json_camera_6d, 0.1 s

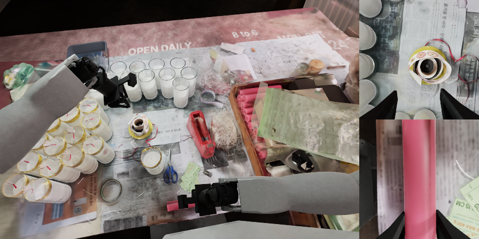R 61 328 704, -36 50 79, -13 -87 48, 33. L -215 -74 713, 36 36 86, 25 85 -46, 48. Base. Head -10 62. Camera 802, 0 -47 -88
{"right": {"position": [0.061, 0.328, 0.704], "rotation": [-0.923, -0.073, -0.379, -0.130, -0.866, 0.483], "gripper": 0.033}, "left": {"position": [-0.215, -0.074, 0.713], "rotation": [0.897, -0.383, -0.220, 0.251, 0.852, -0.458], "gripper": 0.048}, "base": [0.000, 0.000, 0.000], "head": [-0.175, 1.081]}

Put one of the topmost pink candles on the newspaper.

{"right": {"position": [0.061, 0.329, 0.702], "rotation": [-0.923, -0.074, -0.379, -0.131, -0.863, 0.488], "gripper": 0.016}, "left": {"position": [-0.215, -0.074, 0.713], "rotation": [0.897, -0.382, -0.221, 0.251, 0.853, -0.457], "gripper": 0.050}, "base": [0.000, 0.000, 0.000], "head": [-0.175, 1.081]}
